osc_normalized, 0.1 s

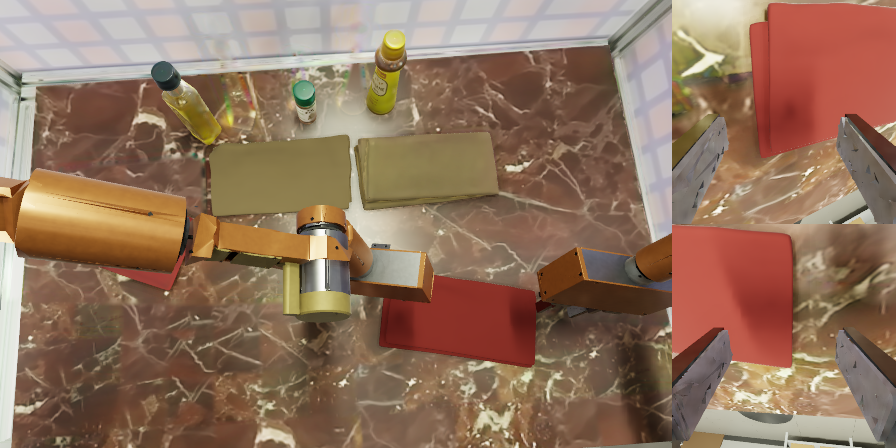R 307 -443 73, -31 18 -94, -13 -98 -14, 45. L 329 -177 81, -20 -32 -92, -11 -93 35, 43. Camera 317 -99 717, 18 0 -98, 0 -100 0

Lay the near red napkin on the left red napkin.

[-0.043, 0.022, -0.070, 0.000, 0.000, 0.000, -0.03, -0.024, -0.031, -0.058, 0.000, 0.000, 0.000, -0.01]
